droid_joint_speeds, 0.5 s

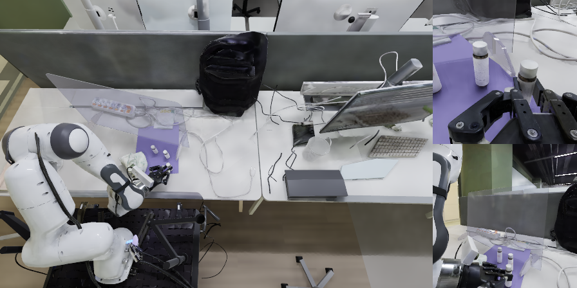R joints 9 39 -11 -159 -147 98 15, 385 -188 44, 75 -59 -30, -61 -79 3, 23. Camera 5 -464 1106, 44 1 -90, 1 -100 -1

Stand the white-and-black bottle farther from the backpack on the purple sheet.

[0.03, -0.05, -0.07, -0.06, -0.05, 0.02, 0.02, 0.48]
